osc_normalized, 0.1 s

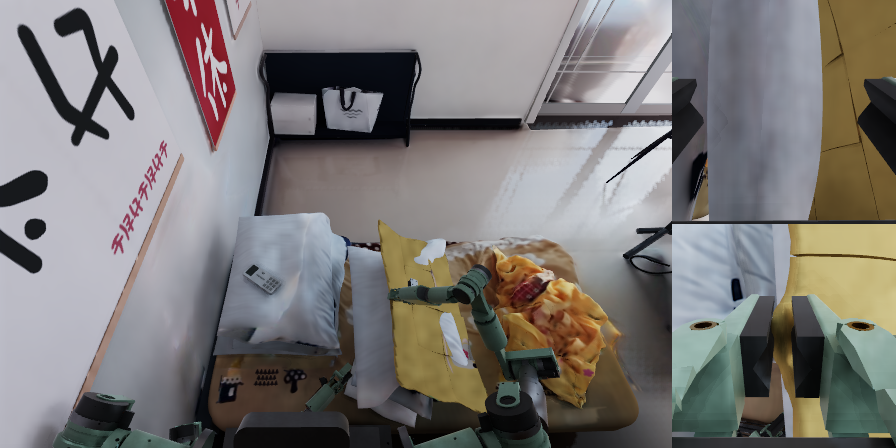R 499 -263 523, 43 39 -81, -4 -89 -45, 8. L 340 -116 284, 71 -71 4, -1 5 100, 72. Camera -109 -61 1609, 65 0 -76, 0 -100 0

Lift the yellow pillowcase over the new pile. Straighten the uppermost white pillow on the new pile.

[0.000, 0.000, 0.000, 0.000, 0.000, 0.000, 1.00, 0.026, 0.025, 0.018, 0.083, -0.013, 0.065, -1.00]
